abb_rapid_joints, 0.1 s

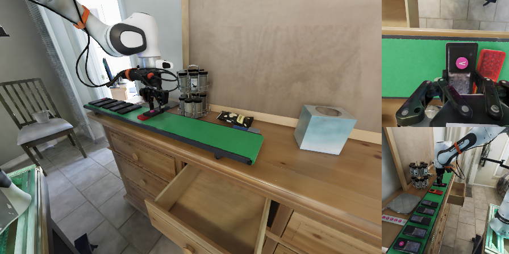R joints -5 8 1 -121 -2 128 -17, 558 -44 93, -2 -2 -100, -27 96 -1, 53. Camera 250 -611 335, 59 66 -47, 73 -68 -4
MoveAbsJ [-5.4,8.2,1.3,-120.9,-2.2,128.3,-17.4], vmax, fine, tool0;
g_MoveTo 53.5;

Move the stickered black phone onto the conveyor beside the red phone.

MoveAbsJ [-5.8,10.7,1.2,-119.7,-0.7,130.6,-17.4], vmax, fine, tool0;
g_MoveTo 13.3;
